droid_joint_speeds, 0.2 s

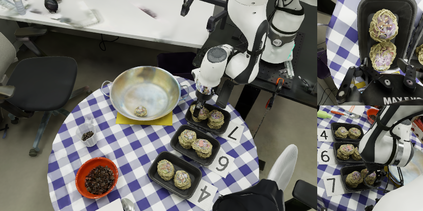R joints -21 39 -6 -141 -6 182 69, 387 -199 67, 0 -5 -100, 100 5 -1, 85. Camera 1042 -60 958, -53 -28 -80, -47 88 0

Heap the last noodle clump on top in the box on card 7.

[-0.03, -0.45, 0.01, -0.16, 0.09, -0.28, 0.04, 0.04]
